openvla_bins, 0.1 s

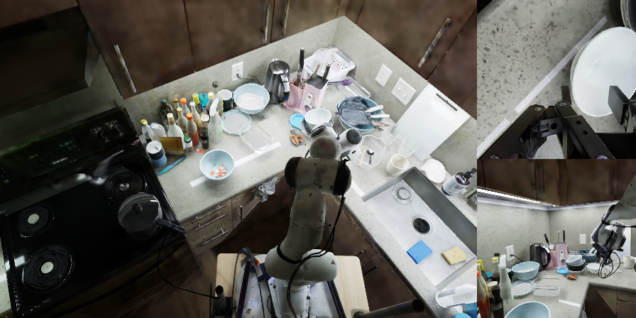R 524 -56 1629, 9 11 99, 17 -98 10, 45. Camera 1456, 0 -53 -85

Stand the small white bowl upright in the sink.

128 128 128 128 128 128 125
